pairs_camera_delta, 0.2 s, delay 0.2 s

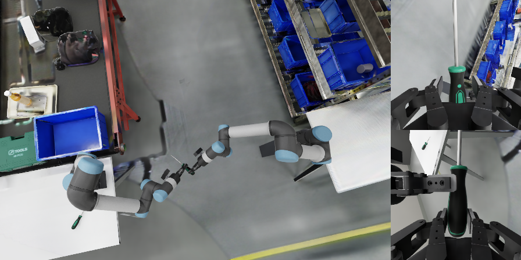R -27 287 1376, -63 63 45, 39 -25 89, 29. L -78 268 1380, 48 -45 76, 41 -65 -64, 46. Camera 1650, 0 -21 -98

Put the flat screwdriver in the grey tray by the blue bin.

R: position x=+3 y=-7 z=-17 rotation rx=+0.0 ry=-0.1 rz=+0.2 grip=-29 | L: position x=-4 y=-1 z=-23 rotation rx=-0.1 ry=+0.2 rz=-0.1 grip=+39
